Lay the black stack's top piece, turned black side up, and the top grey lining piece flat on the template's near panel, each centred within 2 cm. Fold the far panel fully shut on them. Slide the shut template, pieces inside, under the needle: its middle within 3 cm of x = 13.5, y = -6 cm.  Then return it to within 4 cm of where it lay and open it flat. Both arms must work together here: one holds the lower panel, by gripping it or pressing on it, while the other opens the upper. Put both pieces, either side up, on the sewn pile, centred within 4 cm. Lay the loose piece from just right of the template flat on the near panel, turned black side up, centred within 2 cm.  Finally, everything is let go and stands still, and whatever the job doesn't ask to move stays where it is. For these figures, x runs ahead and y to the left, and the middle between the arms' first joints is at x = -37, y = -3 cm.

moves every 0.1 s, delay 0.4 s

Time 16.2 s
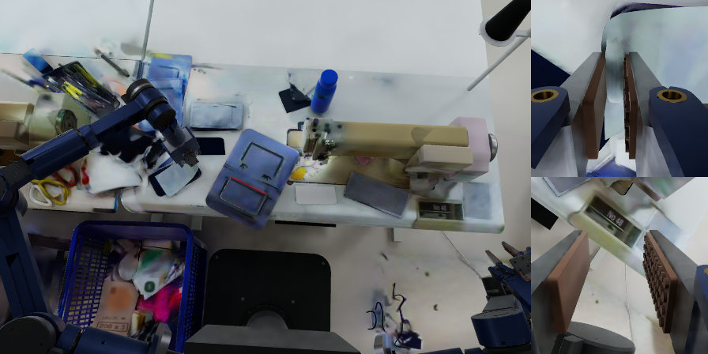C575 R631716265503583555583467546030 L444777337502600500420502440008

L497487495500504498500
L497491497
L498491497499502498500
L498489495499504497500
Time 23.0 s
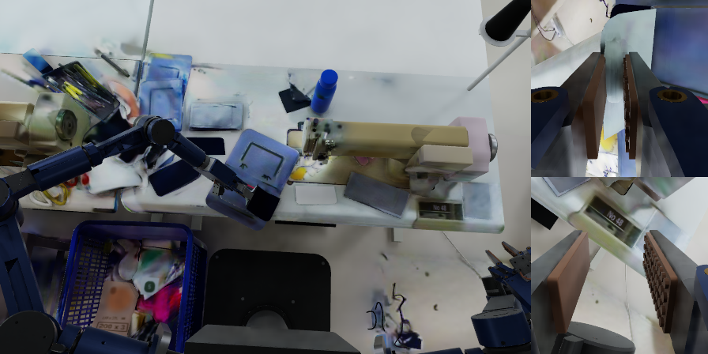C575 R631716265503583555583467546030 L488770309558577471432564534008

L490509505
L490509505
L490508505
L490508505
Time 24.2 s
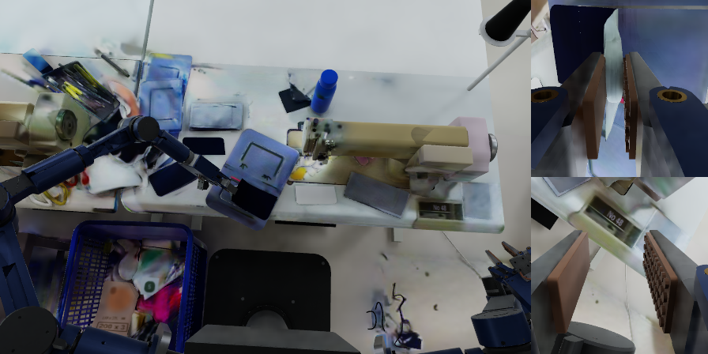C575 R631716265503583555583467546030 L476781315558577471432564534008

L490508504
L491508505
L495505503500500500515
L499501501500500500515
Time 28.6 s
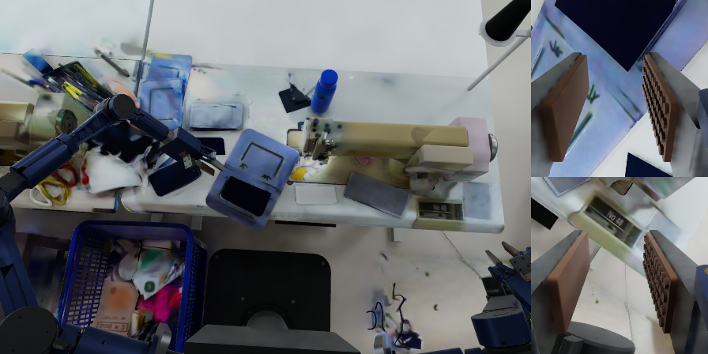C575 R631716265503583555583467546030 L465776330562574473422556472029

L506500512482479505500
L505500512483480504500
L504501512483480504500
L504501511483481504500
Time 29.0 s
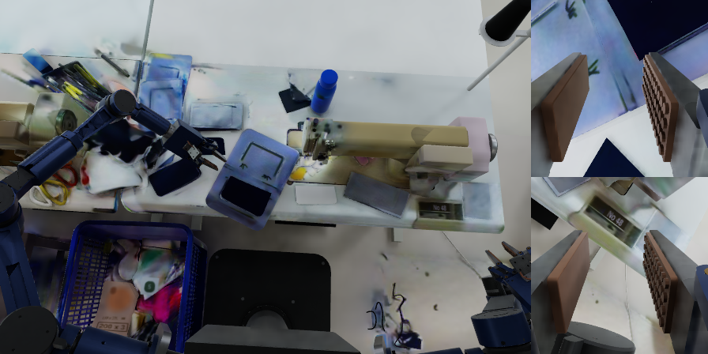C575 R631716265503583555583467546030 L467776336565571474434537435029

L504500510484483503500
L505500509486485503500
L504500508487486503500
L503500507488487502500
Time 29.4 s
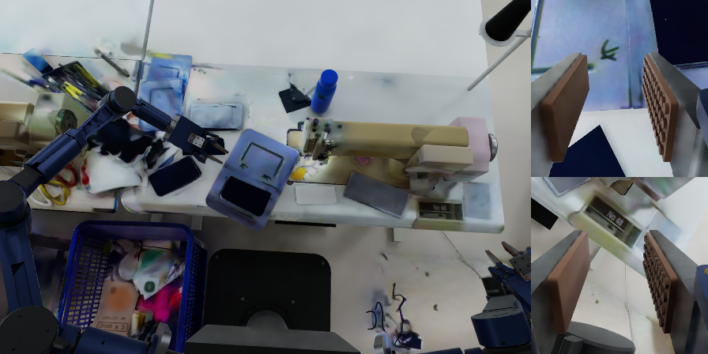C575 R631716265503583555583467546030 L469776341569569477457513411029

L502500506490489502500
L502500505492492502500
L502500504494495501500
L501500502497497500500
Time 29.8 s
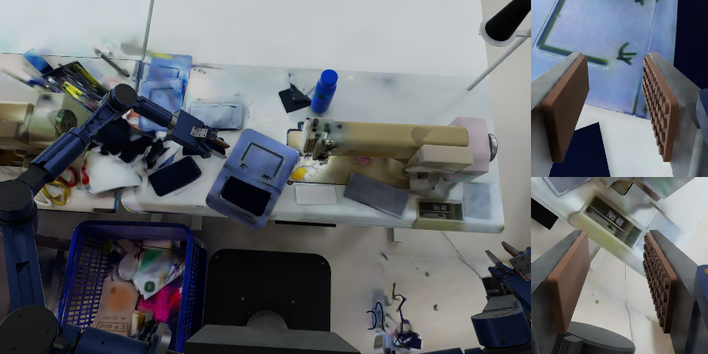C575 R631716265503583555583467546030 L470776344571567478479491403029

hold
hold
hold
hold
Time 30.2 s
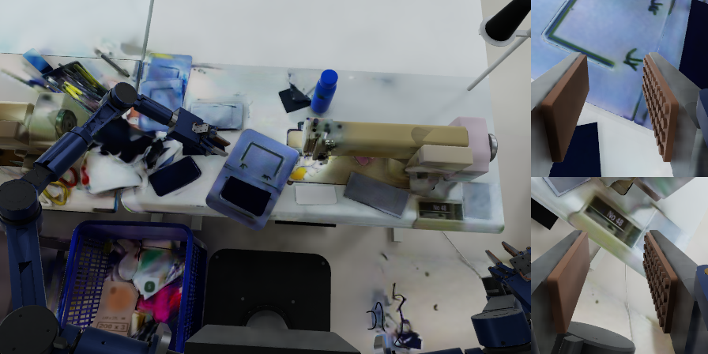C575 R631716265503583555583467546030 L471776346572566478489480403029

hold
L500501501499499500500
L501501503496496501500
L502500505492492502500
L504500508488488502500
L504501510485485502500
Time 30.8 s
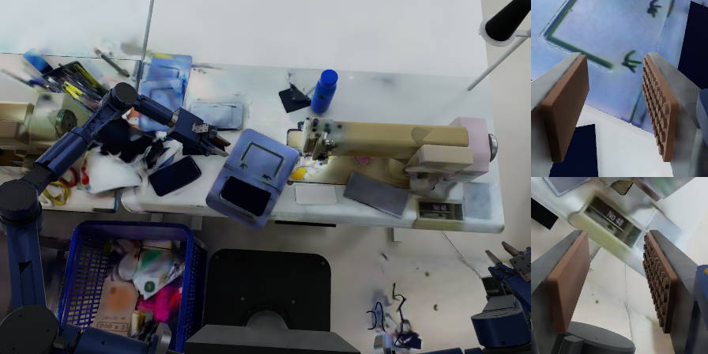C575 R631716265503583555583467546030 L471776346572566478490479403029

L505501511484484502500
L505501512482483502500
L505501512481482503500
L506501512481482503500
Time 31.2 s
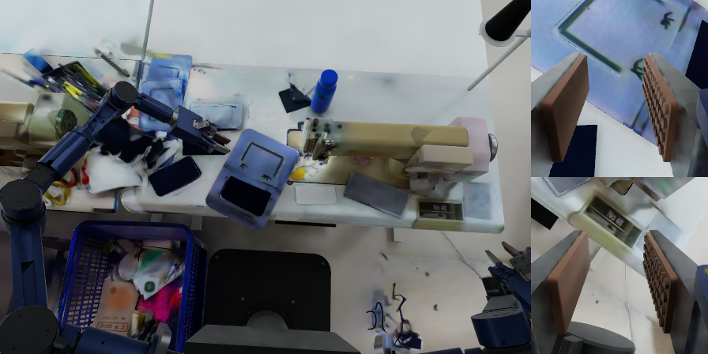C575 R631716265503583555583467546030 L472776349574565480505465406029

L506499511481482502500
L505500510482484501500
L503500509484486501500
L504500507487488501500
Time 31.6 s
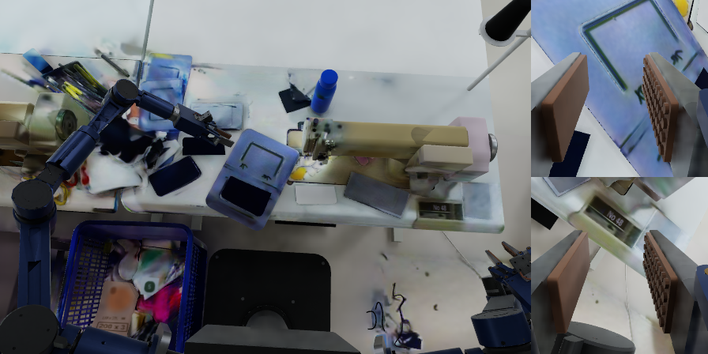C575 R631716265503583555583467546030 L474776354576562483530442424029

L503500505491491501500
L501501503494495500500
hold
hold
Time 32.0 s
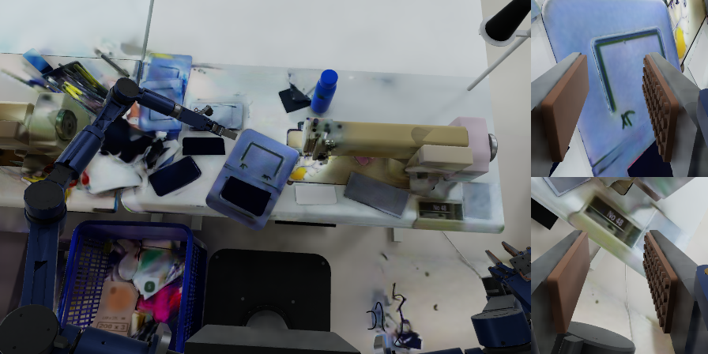C575 R631716265503583555583467546030 L476776358579560485546426451029

hold
hold
hold
R500500500500499501500
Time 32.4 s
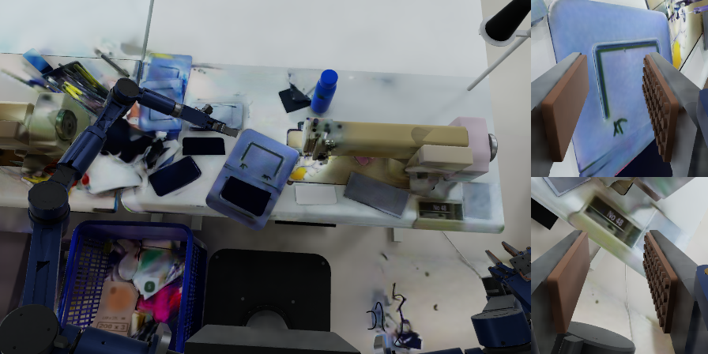C575 R631716265503583555583467546030 L476776359580559486549423459029

R500500500499499502500
R501500500499499504500
R502501498498499505500
R503499500498499507500
R504499500497498509500
R505499500497498511500
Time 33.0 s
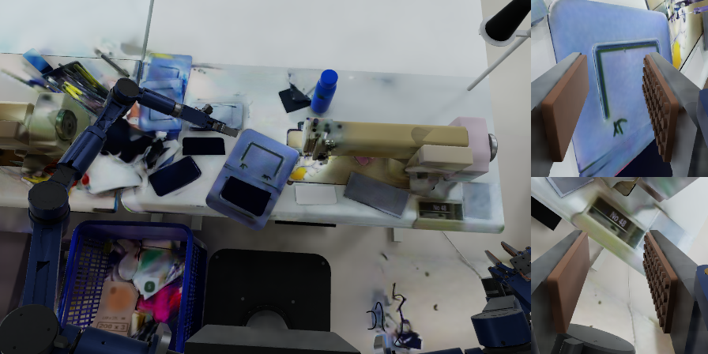C575 R631716265501584554583469547030 L476776359580559486550423459029

R506499499497498513500
R506498500497498514500
R508497500497498515500
R510498498496498517500
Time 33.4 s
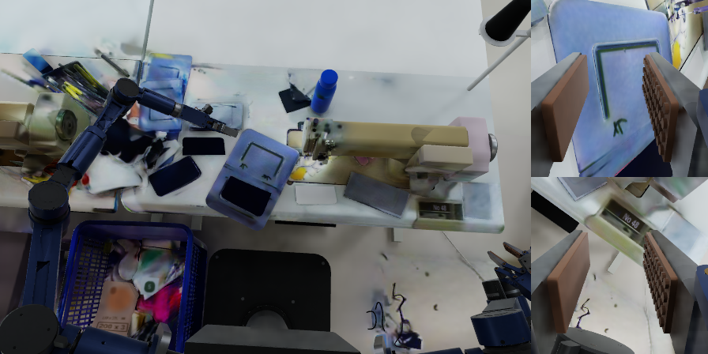C575 R633716264491585551585480549030 L476776359580559486550423459029

R511497500497498518500
R514498499497500519500
R515498499498501521500
R517497499498501522500
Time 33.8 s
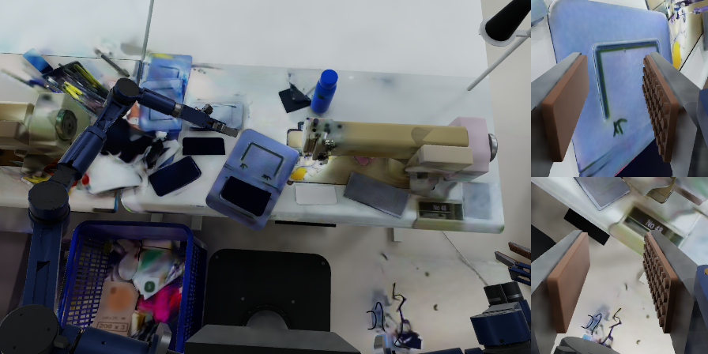C575 R636716264471583547586500552030 L476776359580559486550423459029

R520498498497502522500
R522497500499503523500
R525499499500505524500
R529501497499506524500
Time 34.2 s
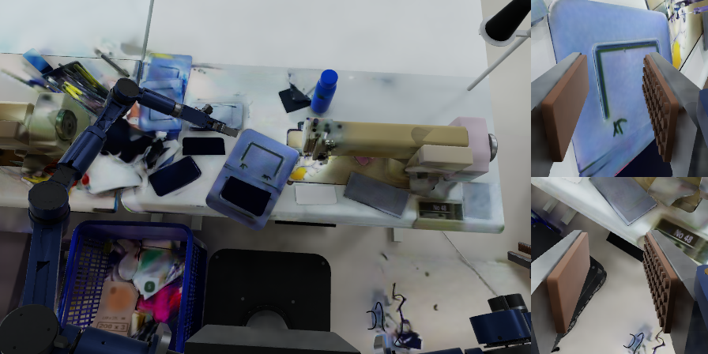C575 R641714264448573544581526552030 L476776359580559486550423459029

R532502496499507524500
R534503496500509524500
R537505494501511524500
R539507491501512524500
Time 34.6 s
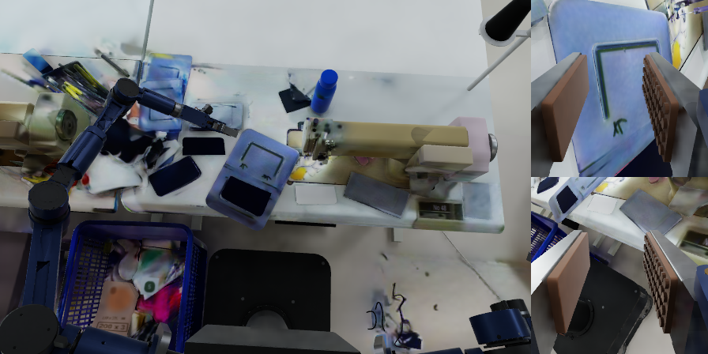C575 R651714263429553546570554547030 L476776359580559486550423459029

R541510489500513524500
R543513486500515523500
R544515483501516522500
R544518479501517522500
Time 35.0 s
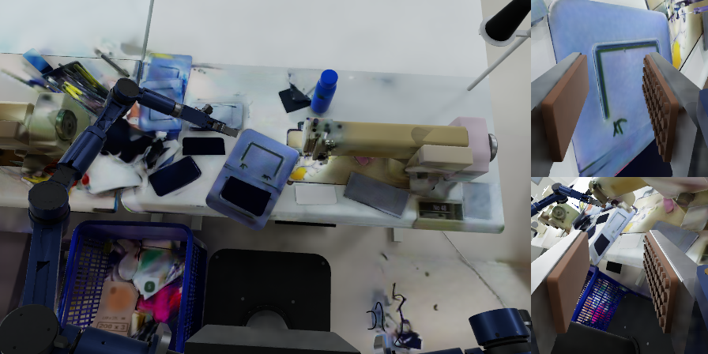C575 R665716261422526556553576539030 L476776359580559486550423459029

R545521476500519521500
R544523472499519520500
R542525468499520519500
R539527465499521518500
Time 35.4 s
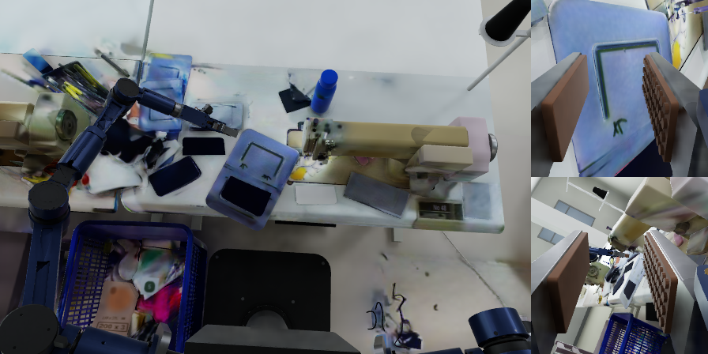C575 R683721255431500573532590530030 L476776359580559486550423459029

R536528461499521517500
R533529457499521516500
R530529455499521515500
R526529453498520514500
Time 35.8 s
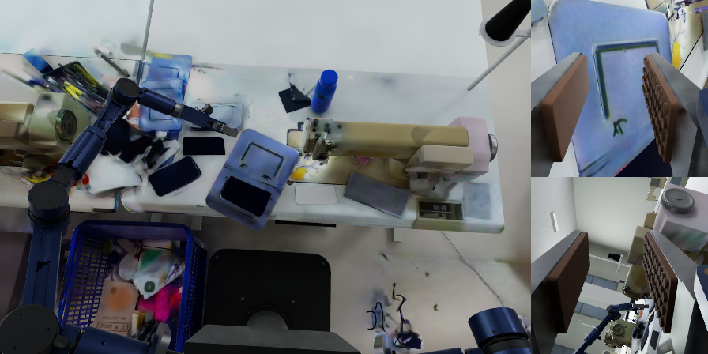C575 R701731243457484589513596523030 L476776359580559486550423459029

R522528452497520513500
R518526452497520512500
R513526451498519511500
R509524452497518510500
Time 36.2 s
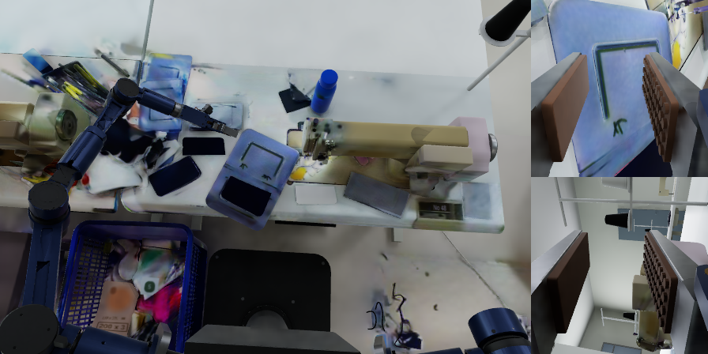C575 R714743226490479597496598520030 L476776359580559486550423459029

R506522453497517510500
R503519456497516509500
R501516460497515507500
R502512466497513506500
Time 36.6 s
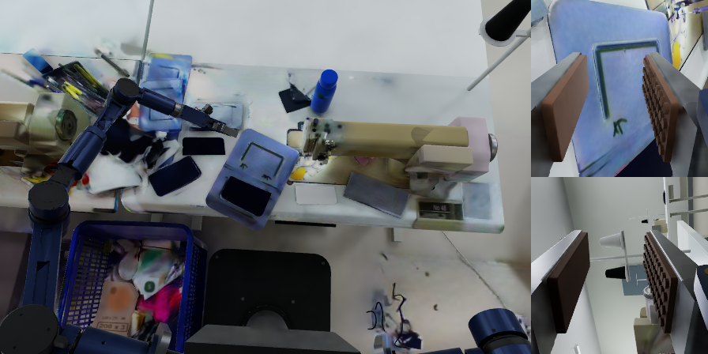C575 R721754207519484597486597519030 L476776359580559486550423459029

R499512468498511506500
R498510473498509505500
R497508479498507503500
R498505484499506502500
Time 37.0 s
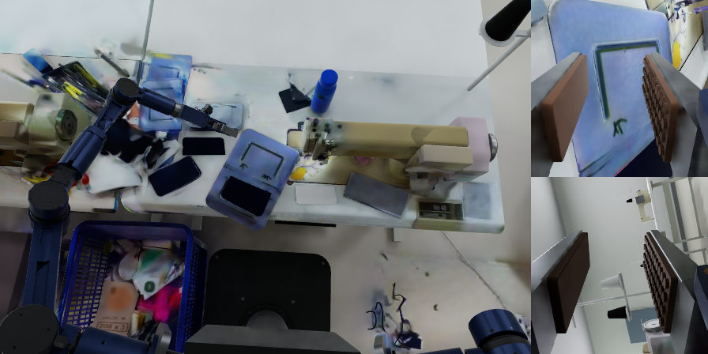C575 R722762189541491591478596520030 L476776359580559486550423459029

R500503490499504501500
R500501495
R500501498
R501501498
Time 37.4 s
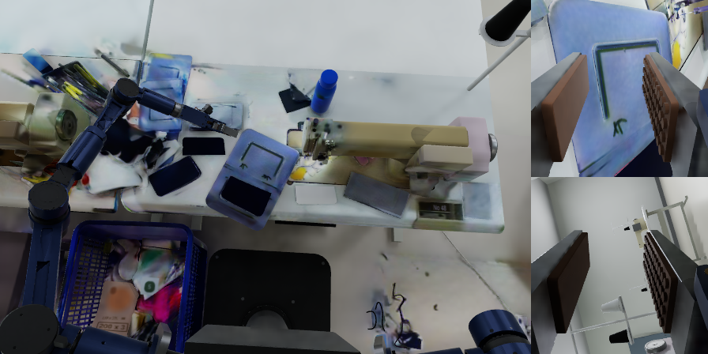C575 R721765180552496585475595520030 L476776359580559486550423459029

R501500498
hold
R502500501
R507499509502501498500
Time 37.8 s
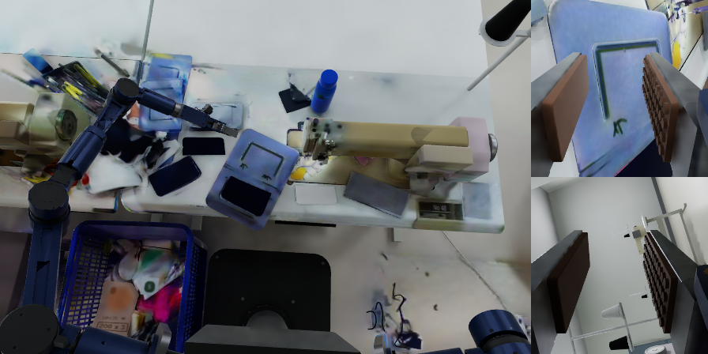C575 R721766178554497584474595520030 L476776359580559486550423459029

R514497521504503495500
R519496532506505493500
R525492541507506491500
R528489549509508489500
R529484554510510489500
R528480559510512489500
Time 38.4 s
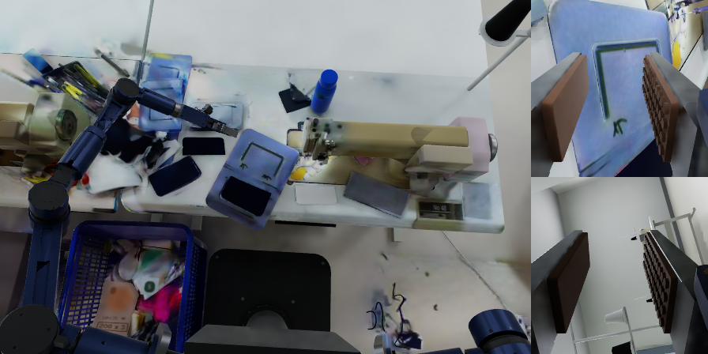C575 R725766183557491582480595524030 L476776359580559486550423459029

R527474561511515490500
R524469561511517491500
R519464558510518493500
R513460553510520495500
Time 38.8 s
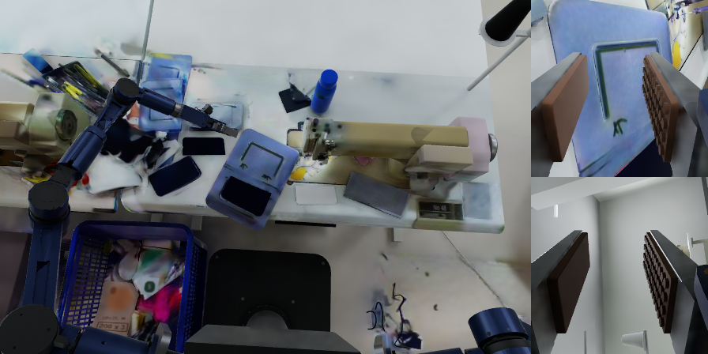C575 R736760203565472571499593537030 L476776359580559486550423459029

R508457547509521498500
R501456540508522501500
R494456532507521504500
R488458523506520507500
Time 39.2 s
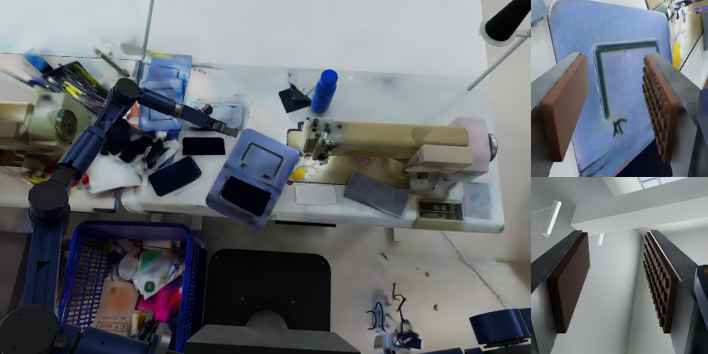C575 R745747227576455547522586546030 L476776359580559486550423459029

R483460513504520510500
R478465506503518512500
R473470499502515513500
R470475493501513515500
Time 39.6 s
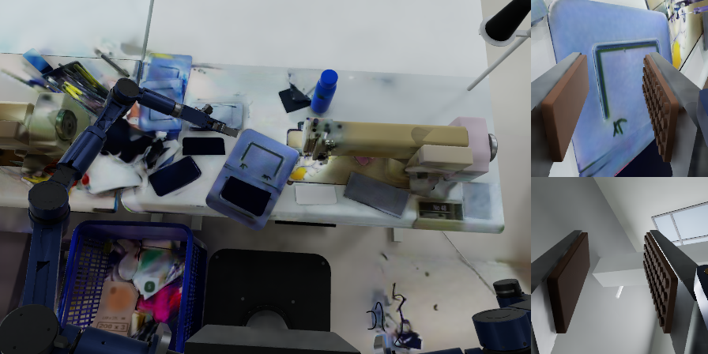C575 R744730242588455515535583544030 L476776359580559486550423459029

R468481489501511516500
R468486486500509515500
R469491485499507514500
R471495486499504513500
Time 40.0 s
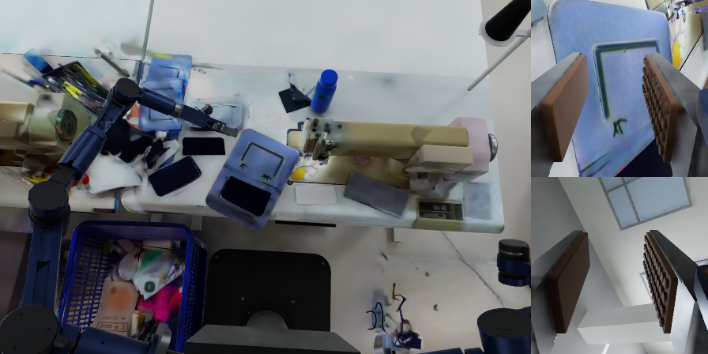C575 R734717243595472491530588537030 L476776359580559486550423459029

R474498487499503511500
R479500489499502509500
R484501492499501507500
R491500495500501504500
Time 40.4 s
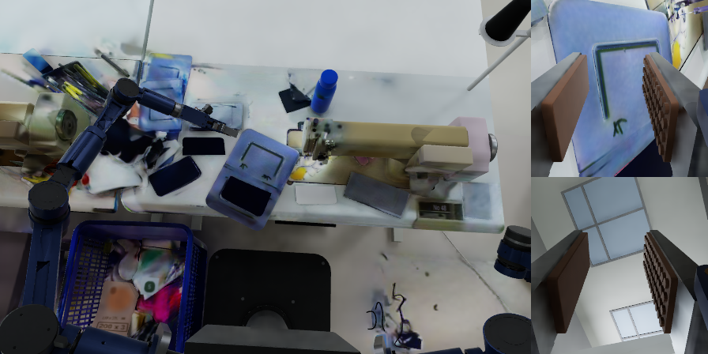C575 R721712237598493479514594532030 L476776359580559486550423459029

R497500498
hold
hold
hold
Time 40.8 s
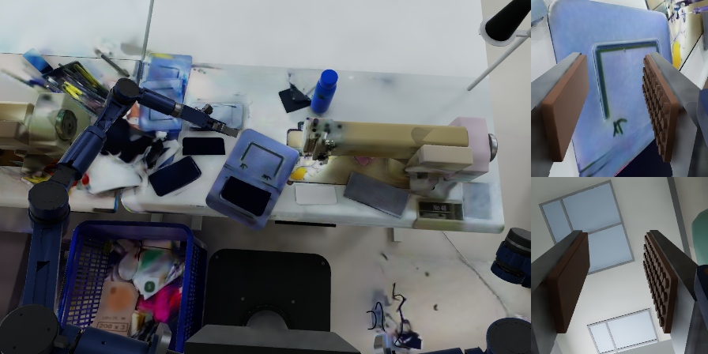C575 R713712233597504477503595530030 L476776359580559486550423459029

hold
R498506503500499502500
R494523513502499507500
R487544526504498515500
R476562540505497522500
R460572552507496527500
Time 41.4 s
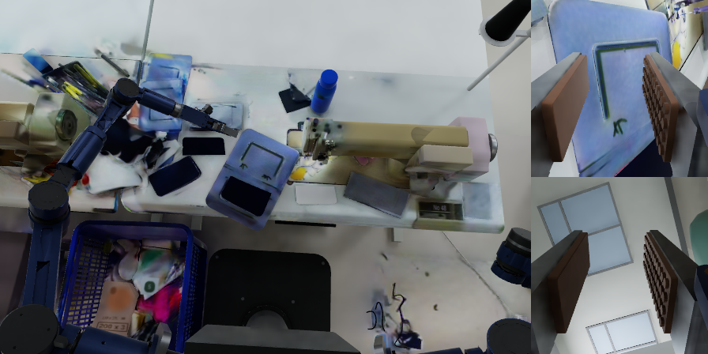C575 R712712233597505476503595530030 L476776359580559486550423459029

R441577563508495531500
R420576571509494534500
R401567576509493535500
R384553576509493536500
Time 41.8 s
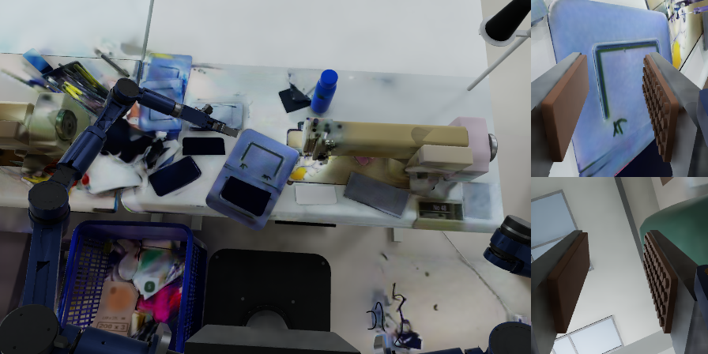C575 R704733245593531480477591535030 L476776359580559486550423459029

R372536571508493535500
R367518563507494533500
R370503552506494531500
R382492540505494527500
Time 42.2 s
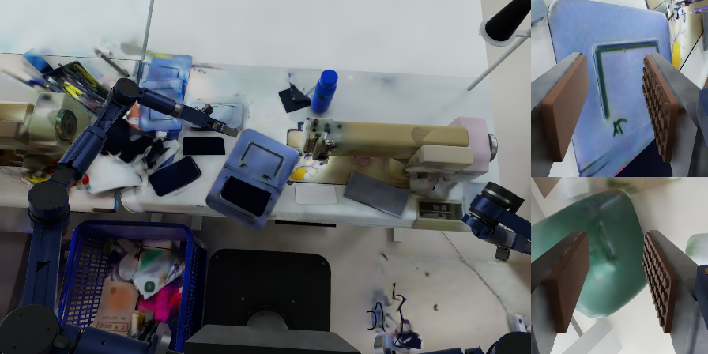C575 R668763274566575494433562541030 L476776359580559486550423459029

R401485529504496521500
R425485519503497515500
R456490511501498509500
R484496504500499503500
